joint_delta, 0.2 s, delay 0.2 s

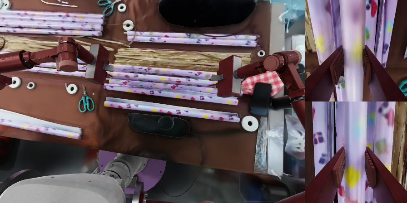R joints 2 23 5 -90 104 78 -68, 511 -445 68, 1 33 -94, 100 -3 0, 23. L joints -11 77 3 -88 -93 78 17, 527 67 69, -1 -18 -98, -100 3 0, 23. Base. Camera 291 -211 820, 14 6 -99, 8 -100 -5

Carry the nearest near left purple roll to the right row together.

R498485502519508509467495 L497534503529497498495495 B500500500
